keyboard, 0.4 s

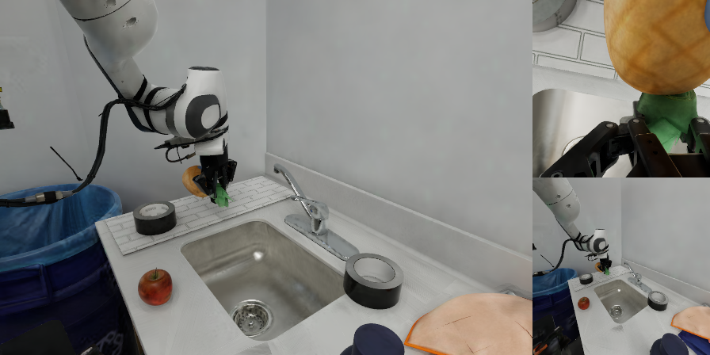R -135 362 772, 0 98 18, 65 -14 75, 32. Camera 455, 0 37 93, 100 1 0

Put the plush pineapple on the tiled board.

> a25 f12 w33 e2 x32
